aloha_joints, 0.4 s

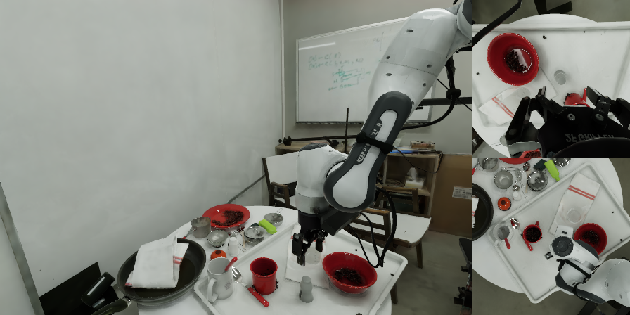R joints -12 39 8 -120 -14 159 25, 561 -26 157, 0 0 -100, 31 95 0, 83. Camera 404 571 627, 54 -80 -25, -84 -54 -6
[-0.217, 0.681, 0.143, -2.099, -0.241, 2.767, 0.442, 1.00]

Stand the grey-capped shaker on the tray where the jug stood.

[-0.217, 0.687, 0.143, -2.091, -0.241, 2.770, 0.442, 1.00]
